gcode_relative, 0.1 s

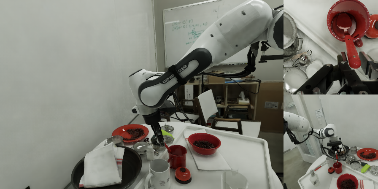R 693 27 136, -20 -16 -97, -66 75 1, 24. Camera 388 575 527, 57 -79 -24, -82 -57 -8

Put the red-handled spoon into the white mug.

G91 G1 X0.0 Y0.0 Z0.0 A0.0 B0.0 C0.0 S0.0
